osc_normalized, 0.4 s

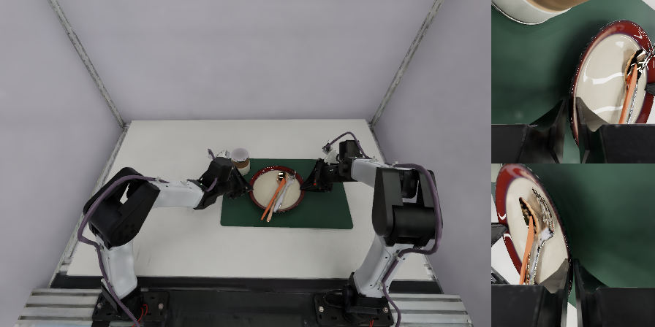R 374 -216 49, 39 60 -70, -5 -75 -66, 8. L 378 -17 39, 64 -48 -59, 5 -75 66, 9. Camera -114 -34 796, 62 3 -78, 2 -100 -2

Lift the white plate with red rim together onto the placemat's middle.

[-0.082, -0.131, -0.076, 0.001, -0.005, 0.017, 1.00, -0.079, -0.148, -0.076, -0.004, -0.005, 0.007, 1.00]
